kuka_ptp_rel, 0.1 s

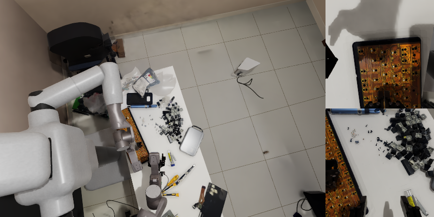R joints 57 67 -80 -114 45 32 30, 370 -107 105, 19 61 -77, 96 -29 1, 58. L joints -75 20 102 -113 -96 68 30, 270 -35 48, 7 -19 -98, -99 -10 -6, 2. Camera 409 -80 1132, 7 21 -97, 96 -29 1

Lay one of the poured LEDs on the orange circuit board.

R: GRIP(58.8)
L: PTP_REL {A1 -1.38, A2 -2.63, A3 1.86, A4 1.08, A5 -6.68, A6 -2.94, A7 5.58}
L: GRIP(1.6)
